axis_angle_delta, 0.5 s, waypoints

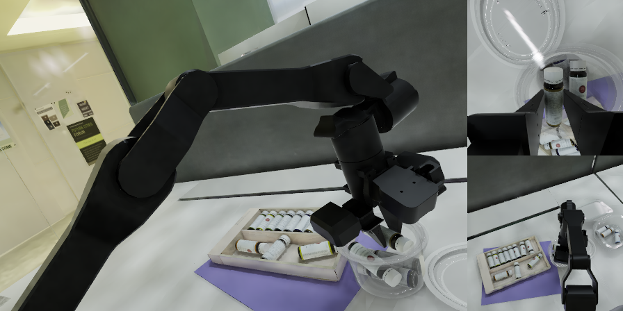R 466 -232 65, 11 -2 -99, -78 61 -9, 21. Camera 74 -336 359, 75 61 -25, 51 -78 -37

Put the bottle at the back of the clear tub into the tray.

position: 3.0 3.2 4.5; rotation: -0.22 -0.10 0.97 42.7; gripper: 1.7
